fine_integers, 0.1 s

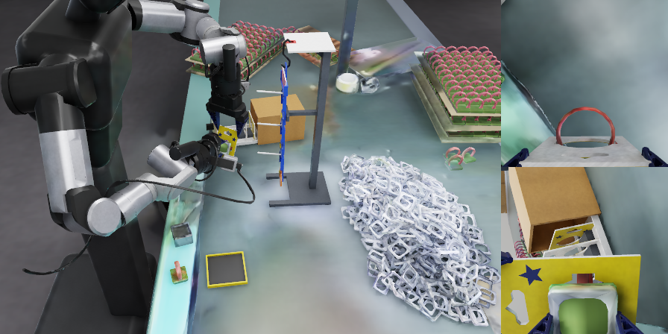R 314 85 133, 46 79 -39, -23 -32 -92, 40. L 335 123 174, 3 9 -100, 85 -53 -2, 73. Camera 384 -1032 962, 1 78 -63, 100 -2 -1
31428,8514,13285,-19074,5602,-3171,4031,33467,12321,17355,-26941,-14945,-1082,7309

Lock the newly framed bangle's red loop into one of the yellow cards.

31654,8926,13098,-19092,5550,-3192,2782,33466,12317,17357,-26931,-14952,-1085,6235
